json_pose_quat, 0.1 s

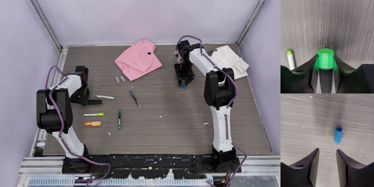R 423 -188 45, 8 6 -100, 15 -99 -5, 33. L 325 349 32, 5 39 -92, 100 3 6, 25. Camera -159 15 966, 49 3 -87, 0 -100 -3
{"right": {"position": [0.423, -0.188, 0.045], "rotation": [0.026, -0.996, -0.074, -0.042], "gripper": 0.033}, "left": {"position": [0.325, 0.349, 0.032], "rotation": [0.121, -0.679, -0.706, -0.162], "gripper": 0.025}}

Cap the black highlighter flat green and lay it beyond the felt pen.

{"right": {"position": [0.425, -0.204, 0.049], "rotation": [0.005, -0.998, -0.057, -0.040], "gripper": 0.032}, "left": {"position": [0.309, 0.335, 0.019], "rotation": [0.121, -0.696, -0.697, -0.121], "gripper": 0.000}}
